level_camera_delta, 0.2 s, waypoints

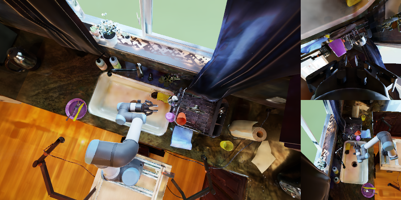R 38 1143 115, 99 -10 -5, 0 -41 91, 30. Camera 1271, 0 99 16, 100 0 0

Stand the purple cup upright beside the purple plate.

R540488473469502487501
